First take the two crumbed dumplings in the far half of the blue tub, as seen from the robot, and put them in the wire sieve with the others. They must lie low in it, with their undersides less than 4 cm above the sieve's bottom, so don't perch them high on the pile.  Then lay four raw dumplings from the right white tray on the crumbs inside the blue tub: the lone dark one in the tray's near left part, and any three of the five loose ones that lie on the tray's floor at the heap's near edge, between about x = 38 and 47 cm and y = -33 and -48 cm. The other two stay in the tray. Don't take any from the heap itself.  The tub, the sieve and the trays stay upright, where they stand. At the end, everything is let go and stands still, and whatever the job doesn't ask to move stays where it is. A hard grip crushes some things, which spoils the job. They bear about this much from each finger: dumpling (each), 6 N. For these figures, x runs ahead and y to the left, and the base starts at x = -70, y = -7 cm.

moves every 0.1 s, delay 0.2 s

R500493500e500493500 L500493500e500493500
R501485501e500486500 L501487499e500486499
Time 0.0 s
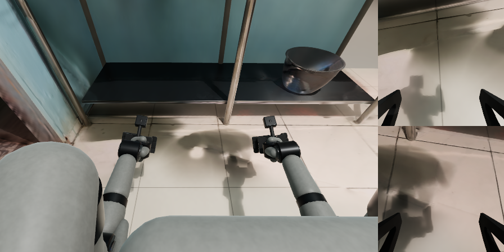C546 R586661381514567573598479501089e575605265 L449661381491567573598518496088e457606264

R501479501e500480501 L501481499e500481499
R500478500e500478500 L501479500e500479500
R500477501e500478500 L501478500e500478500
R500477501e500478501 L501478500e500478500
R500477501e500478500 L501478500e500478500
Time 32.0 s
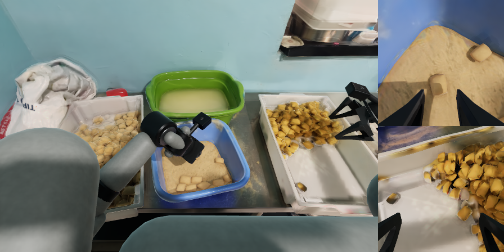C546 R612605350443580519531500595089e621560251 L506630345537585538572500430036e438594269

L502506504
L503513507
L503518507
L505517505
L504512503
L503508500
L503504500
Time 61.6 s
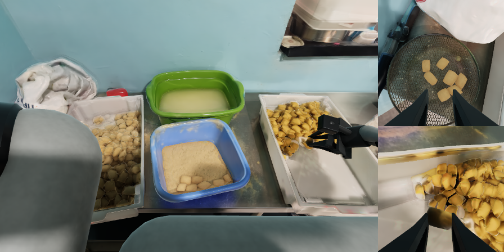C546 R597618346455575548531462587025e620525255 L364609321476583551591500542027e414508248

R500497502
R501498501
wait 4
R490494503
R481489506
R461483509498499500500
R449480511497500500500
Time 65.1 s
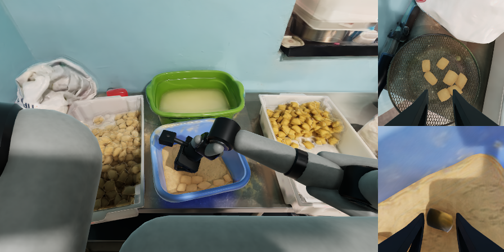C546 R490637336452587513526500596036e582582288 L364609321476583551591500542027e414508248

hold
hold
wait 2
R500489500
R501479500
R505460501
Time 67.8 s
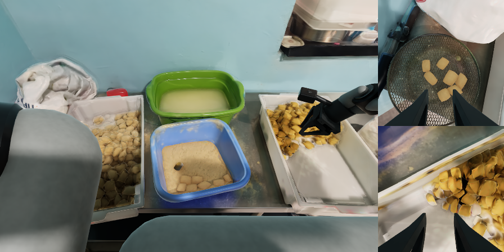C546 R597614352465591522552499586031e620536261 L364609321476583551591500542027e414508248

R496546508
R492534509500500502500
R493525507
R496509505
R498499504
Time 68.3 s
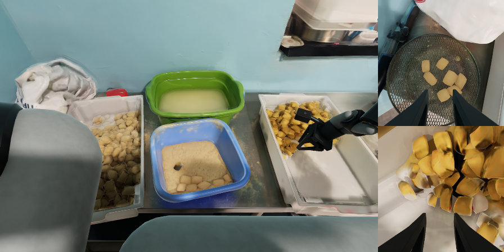C546 R599636355465591521553501585031e619549265 L364609321476583551591500542027e414508248

R499495503
R499495503
R499495503
R499495503
R499496502
R499497501
R499498501
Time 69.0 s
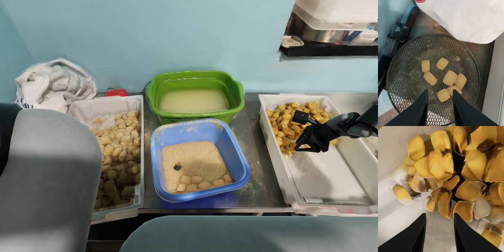C546 R598636356464591521553501585031e618552266 L364609321476583551591500542027e414508248

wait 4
R499506503500505499495
R498513506500509499495
R497517506500509500500
R499519504500507501500
R500515501499504500500
R501511499
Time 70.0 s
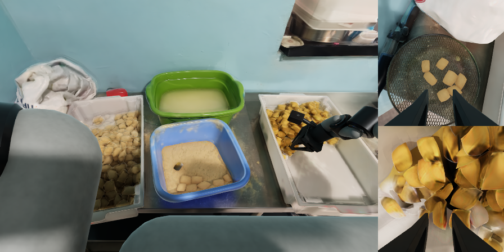C546 R597641359466590526560499580027e617555267 L364609321476583551591500542027e414508248

R502507498
R503506498
R502506497499501500490
R501506497499501500490
R501505498500501500495
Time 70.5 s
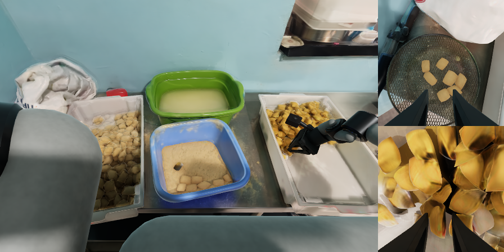C546 R597644359467591526561500579021e616558268 L364609321476583551591500542027e414508248

R501505498
R501505498499501500495
R502504498499501499495
R502503497
R502502498
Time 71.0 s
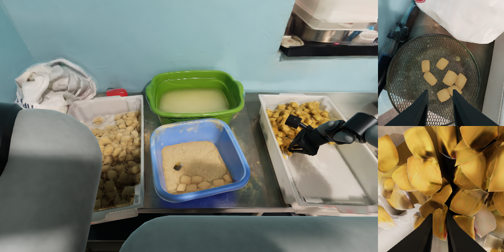C546 R597645359466590526561500579013e615559268 L364609321476583551591500542027e414508248

R502502499
R502501499
R502501499
R502501499
R502501499
R501501499
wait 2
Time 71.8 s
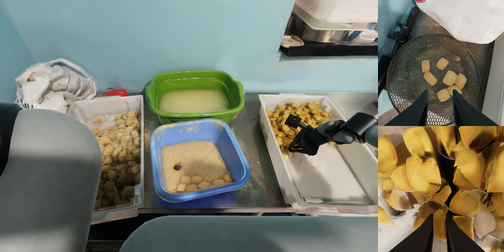C546 R597645360467591527562499579013e616557267 L364609321476583551591500542027e414508248

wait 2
R502491497
R503481495
R504466492
R502455492
R503447493
R505444492
R504455493
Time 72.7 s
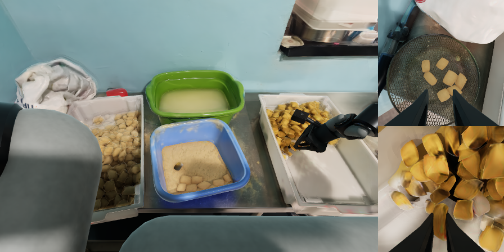C546 R598631355467591526562500578013e619548264 L364609321476583551591500542027e414508248

R504466495
R500481497
R498491499
R496495500
R496495500
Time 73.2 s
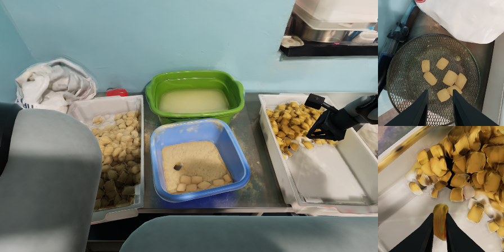C546 R600619353469591527562498578013e620536261 L364609321476583551591500542027e414508248

R496495500
R496495500
R497496500
R498497499
R498498499
R499498500
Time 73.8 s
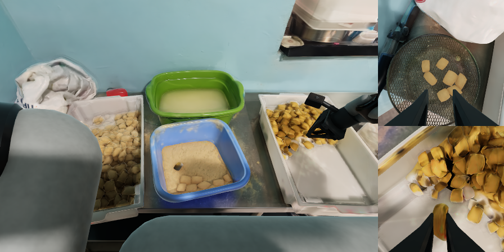C546 R600618353468591527562499578013e620535261 L364609321476583551591500542027e414508248

hold
hold
hold
R490495499
R480490498500499501500
R461483499501497501500
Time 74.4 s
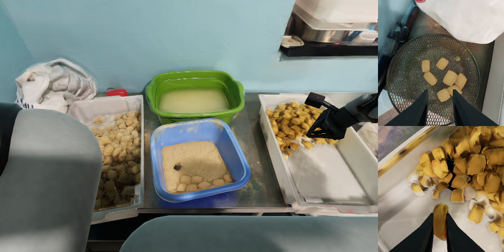C546 R598617353467591526562500578013e620535261 L364609321476583551591500542027e414508248

R451480499501497500500
R435482502502496501500
R428487504502495502500
R423492503502494503500
R423492503503494504500
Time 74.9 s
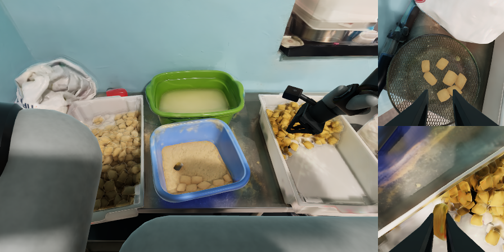C546 R572610352465590524558500582013e618539265 L364609321476583551591500542027e414508248

R423493500504493504500
R424494498504492503500
R423495494503491504500
R423494494504491505500
R425496492504491504500
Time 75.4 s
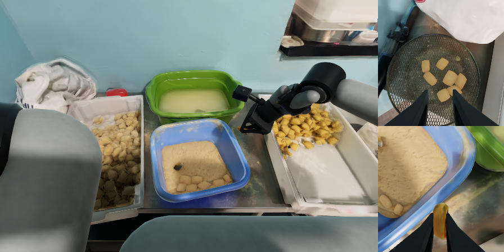C546 R534609350456587521547502588013e609555279 L364609321476583551591500542027e414508248

R425499490503491504500
R432509494503494504500
R439519497503497504500
R460535502502503502500
R476547505501507501500
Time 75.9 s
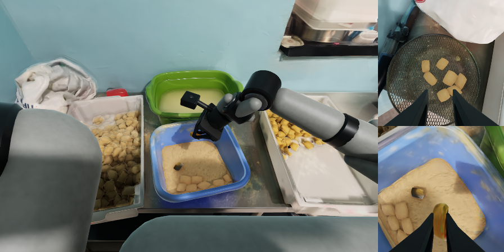C546 R499612345448583519534500594013e592569289 L364609321476583551591500542027e414508248

R488548508501507501500
R491544506500505501500
R493531506
R495524505
R496512503501500500511
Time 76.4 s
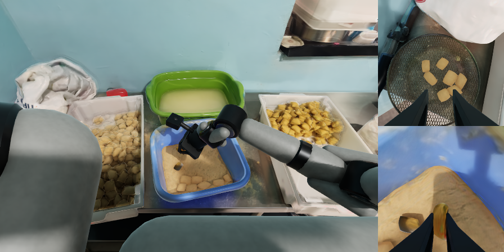C546 R492634347449583523542501591013e583581289 L364609321476583551591500542027e414508248

R498505501501500500511
R498500501501500500507
R498500501
hold
hold
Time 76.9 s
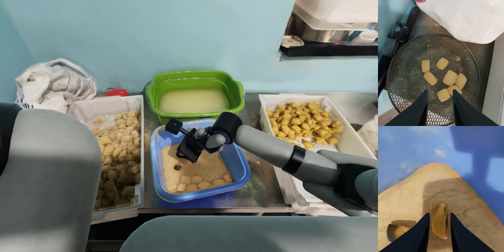C546 R491637348449582524542500591024e581582288 L364609321476583551591500542027e414508248

hold
hold
hold
hold
R501489500
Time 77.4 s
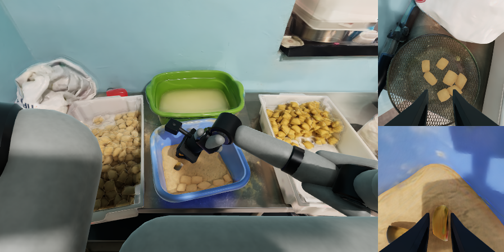C546 R491638348449582524542500591024e581582289 L364609321476583551591500542027e414508248

R501479500
R504461497500497501500
R508450497500495501500
R519445499501495499500
R525447496500495499500
R543460500499501497514
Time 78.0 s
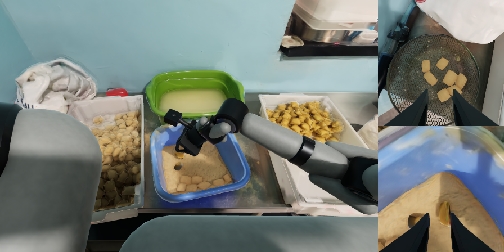C546 R493621345447582521537500593024e587576289 L364609321476583551591500542027e414508248

R559473507498506496514
R569489509497510495508
R573497510497512495500
R572501508496513495500
R571502507496514496500e531471475
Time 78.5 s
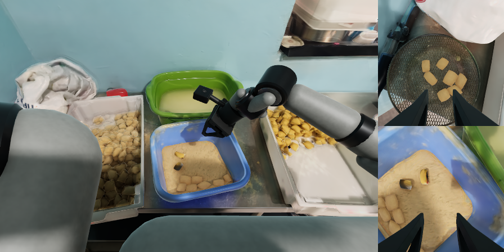C546 R520607350453585525547499588037e601564284 L364609321476583551591500542027e414508248

R570501507497514497500e529469474
R573498512500515497500
R575498513500516498500
R571503507498516499500
R572504507499517500500
